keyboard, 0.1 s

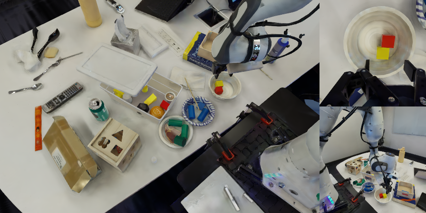R 295 797 562, 0 100 -3, -98 -1 -21, 65. Camera 896, 0 89 45, 100 0 0

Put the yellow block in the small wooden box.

> s1
